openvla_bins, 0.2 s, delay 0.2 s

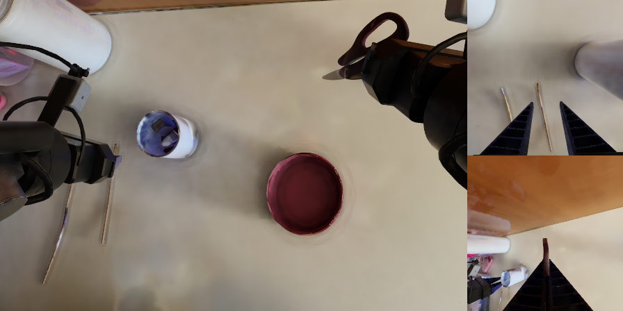R 154 -113 616, -25 -52 81, 94 8 34, 6. L -193 -1 879, 31 -8 95, 93 25 -29, 40. Camera 861, -24 -8 -97

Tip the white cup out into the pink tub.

128 128 128 128 128 128 0 133 130 124 153 141 133 146
